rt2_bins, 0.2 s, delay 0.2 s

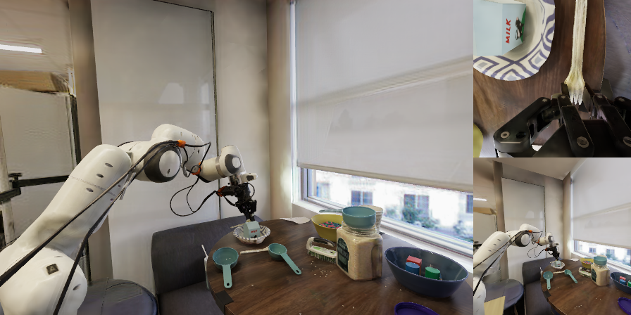R 670 345 43, 22 -18 -96, -18 96 -22, 23. Camera 172 -563 407, 43 90 -8, 90 -43 -2

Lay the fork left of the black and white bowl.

0 128 128 123 128 128 128 255
